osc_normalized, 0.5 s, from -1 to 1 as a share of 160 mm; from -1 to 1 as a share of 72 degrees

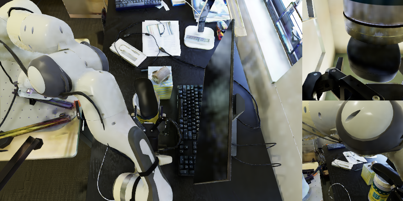R 456 -236 247, 9 95 31, -100 9 1, 88. Camera 442 -538 880, 3 45 -89, 100 -7 0

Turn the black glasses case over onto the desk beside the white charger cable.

[0.005, -0.002, 0.001, -0.003, -0.002, 0.002, 0.01]
